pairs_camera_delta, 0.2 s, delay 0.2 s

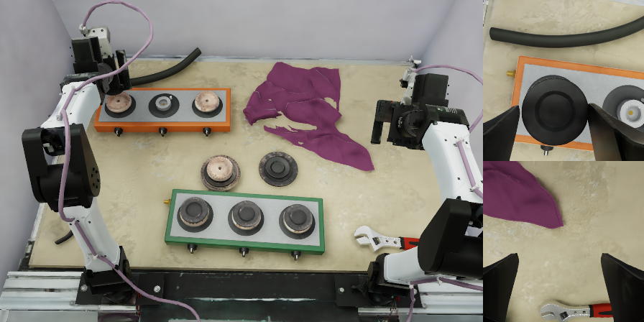R 378 -51 951, 7 -6 100, 99 15 -6, 87. L -355 -220 1043, -12 -39 91, 99 -13 7, 69. Camera 962, 1 -49 -87

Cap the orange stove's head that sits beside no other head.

R: position x=+0 y=+0 z=+0 grip=+1 | L: position x=-2 y=+16 z=+24 rotation rx=+0.2 ry=-0.1 rz=+1.8 grip=-12
